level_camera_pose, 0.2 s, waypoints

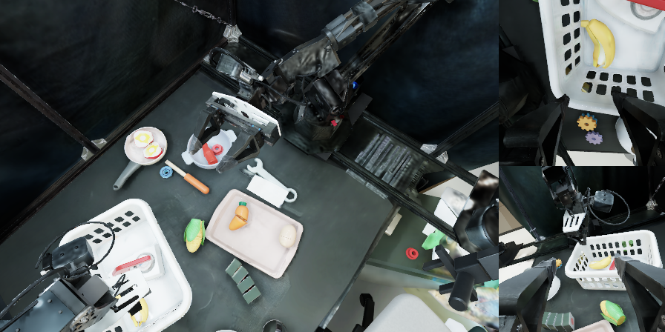R -69 415 192, -63 2 -78, -74 29 60, 59. L -241 548 -62, -20 97 -15, 79 25 55, 45. Camera 707, 0 92 39, 100 0 0
R483604298437502422426529560059 L440637234480597485579525555045

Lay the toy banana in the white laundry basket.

L440632235480597486579525556046
